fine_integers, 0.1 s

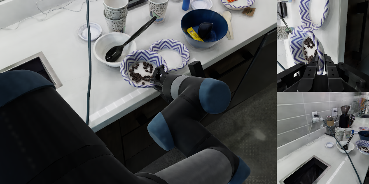R 466 76 84, 46 55 -70, -46 -52 -72, 12. Camera -24 -12 811, 52 15 -84, 28 -96 0
46577,7618,8450,-22171,8205,-3332,1156

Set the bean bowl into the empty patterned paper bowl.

46658,7541,8759,-22172,8184,-3393,1159
